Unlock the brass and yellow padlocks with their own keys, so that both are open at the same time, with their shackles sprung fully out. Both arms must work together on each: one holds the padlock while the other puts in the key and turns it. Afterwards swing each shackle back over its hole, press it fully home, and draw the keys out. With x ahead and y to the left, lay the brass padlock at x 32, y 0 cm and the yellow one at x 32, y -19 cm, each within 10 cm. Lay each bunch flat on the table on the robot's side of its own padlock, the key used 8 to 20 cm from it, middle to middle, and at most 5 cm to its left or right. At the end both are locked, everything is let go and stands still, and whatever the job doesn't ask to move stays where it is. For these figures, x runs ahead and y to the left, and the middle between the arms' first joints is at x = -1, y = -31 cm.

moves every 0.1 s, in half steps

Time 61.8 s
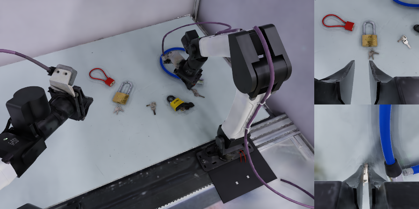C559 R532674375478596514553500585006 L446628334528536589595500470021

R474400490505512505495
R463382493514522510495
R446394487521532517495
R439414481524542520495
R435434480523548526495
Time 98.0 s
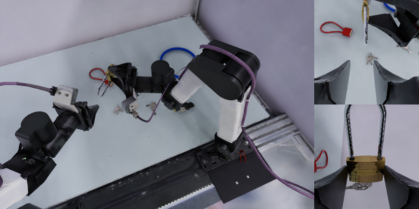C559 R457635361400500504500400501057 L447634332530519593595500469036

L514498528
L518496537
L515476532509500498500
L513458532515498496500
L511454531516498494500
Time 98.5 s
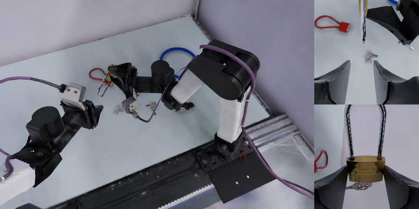C559 R457635361400500504500400501057 L450639336531525592595500468036

L512458534515498496500
L510462533514496495500
L511464531514496495500
L511462531514496495500
L508462529514496495500
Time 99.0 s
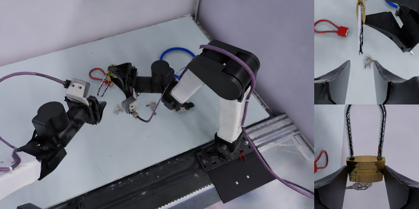C559 R457636361400500504500400501057 L452639339531524592595500468036

L505462524514496495500
L502462517514496495500
L503462515512498495500
L503464515512498495500
L503464515512498495500
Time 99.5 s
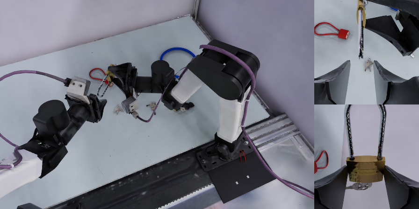C559 R457636361400500504500400501057 L452638340531523592595500468036

L501470513511498497500
L500480508507498498500
L499492504
hold
hold
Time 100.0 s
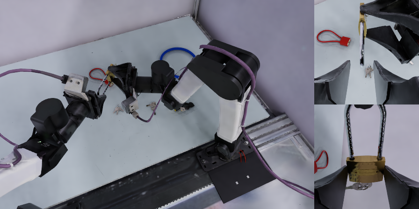C559 R457636361400500504500400501057 L452634342530518594595500469036

hold
hold
L500502498498500500464
L500502498498500500464
L500502498498500500477
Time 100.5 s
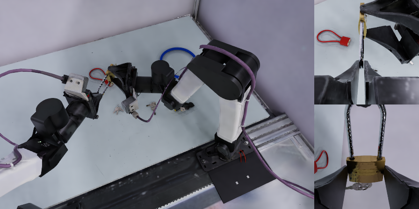C559 R457636361400500504500400501057 L452634342530518594595500469006

L500502498498500500495
L500502498498500500495
L500502498498500500494
R499498496500496500490 L502502507
R498500491500494500490 L505500514
R497500487500490500490 L507498520
R497500479500488500490 L508498525
R495500476500486500490 L506500518
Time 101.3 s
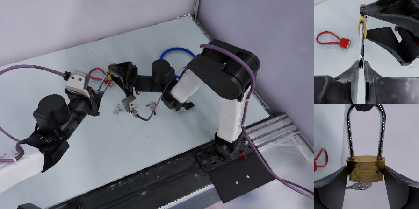C559 R458635363400500506500400502057 L453634344530518594595500470006

R493500468502482499490 L506498518
R491500459502478499490 L506498518
R489500458502478499490 L506496518
R488500454502474499490 L506496518498500491494
R487500450502472499490 L506494516494500480494
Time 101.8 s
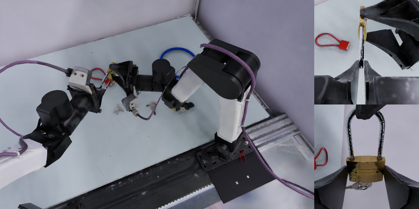C559 R458635363400500506500400502057 L454634347530519594595500470006

R488502448502472499490 L506494516496500483494
R486502445502470499490 L509494513497502485494
R487498443504470501490 L507492512502502499494
R485494441506470501490 L503488511508502510494
R485492441506470501490 L504488509510502519494
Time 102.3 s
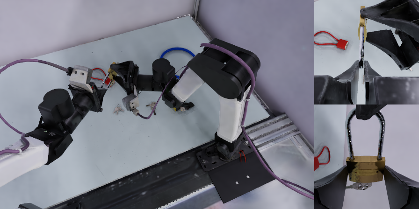C559 R459636364400501507499400504057 L454635348530520593595497470006

R485492441506470501490 L502488511512502526494
R485494441506470501490 L500488510511502521494
R485494441506470501490 L498490510510502519494
R484498439504470501490 L498492508506502508494
R484500439504470499490 L500494508503502497494
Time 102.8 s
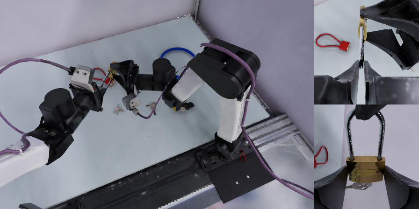C559 R459635365400500507500400503057 L455634348529520594596501471006

R484500439504470499490 L500494508
R484500439504470499490 L500494508
R484500439504470499490 L502494507
R484500439504470499490 L502494507
R484500439504470499490 L502494507
R484500439504470499490 L502494507
R484500439504470499490 L502494507
R484500439504470499490 L502494507
R486500447504476499490 L500496498
R488500458504482499490 L497500489
R489500469504488499490 L493502476
R491500477504494499490 L488506464
R493500480504494499490 L490506465
R497500487 L494506474
R501500496 L497506485502504500516
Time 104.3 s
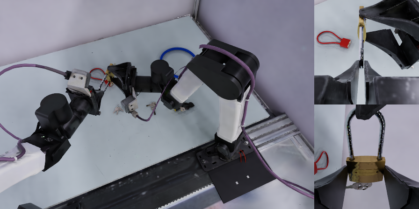C559 R457635362400500504500400503057 L453634345528519594596500471006

R503500497 L497506487502504500516
R504500499 L499506487502504500515
R504500499 L498504489
L499500496
hold
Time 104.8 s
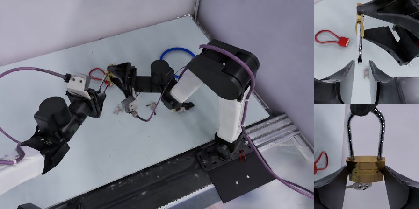C559 R457635361400500504500400502057 L454634343530518594595499469021

hold
L483492477493500504500
L471482456484498506500
L460470445471498511500
L456470444459498515500
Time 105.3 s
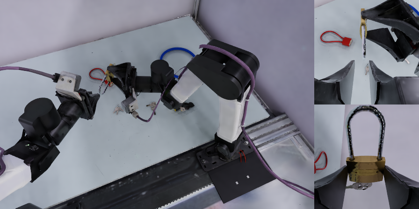C559 R457635361400500503500400501057 L450627338530519594595499470021

R502502499452500501490 L469494466459500515500
R502502499409500503490 L483522475464502514500
R502500499369500505490 L495550478469502511500
R500496500348500509490 L497546485475502508500
R500496502336500508490 L498526493484500506500
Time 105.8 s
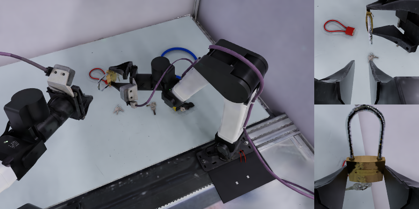C559 R457636360400501503501414551057 L446626335528532591595499470021

R497496505329500508490 L501518496488500505500
R497494503327500508490 L500510500493500504500
R496492499325498507490
R495492495325498507490 L501494502
R496492493325498509490 L501494502
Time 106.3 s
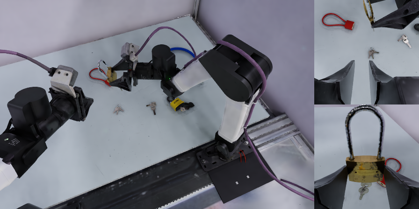C559 R458635362400500505505492600057 L446628334528536589595500470021

R496498493323496507490 L501494502
R495508495322496506490
R494510499322496506490
R494504499323498507490
R494492501325498509490
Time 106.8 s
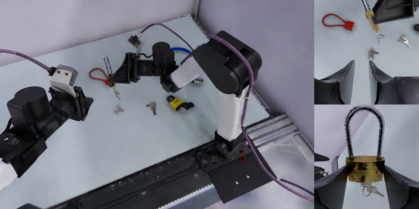C559 R458637360400503505505580559057 L446628334528536589595500470021

R493484502328498512490
R485480492375514515490
R478482482419530513490
R474484471456546510490
R474486461476552507490
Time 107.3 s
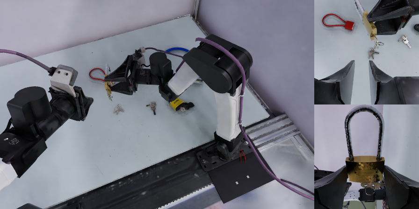C559 R455639357401505512505600503057 L446628334528536589595500470021

R483474484490544508490
R491466504497548512490
R494470515500550510490
R498480510498550508490
R497480503498536508490
